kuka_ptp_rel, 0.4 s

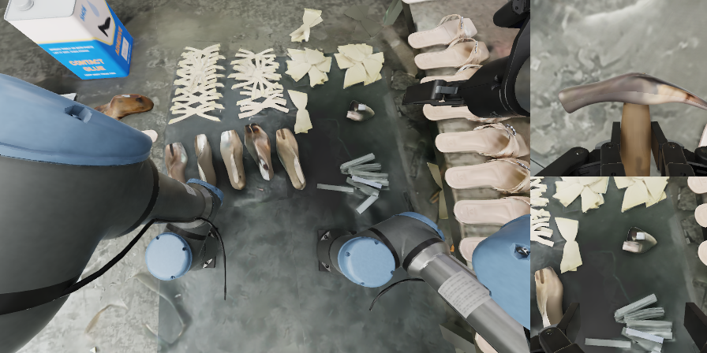R joints -65 -45 -116 -84 78 23, 325 -308 410, 46 -2 -89, -4 -100 0, 88. L joints -20 -87 -133 -50 90 -65, 258 561 82, 1 1 -100, 71 70 1, 27. Camera 88 -3 751, 23 2 -97, 2 -100 -2

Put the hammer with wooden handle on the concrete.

L: PTP_REL {A1 0.13, A2 -1.65, A3 -0.78, A4 2.27, A5 -0.06, A6 -0.04}
L: GRIP(0.0)
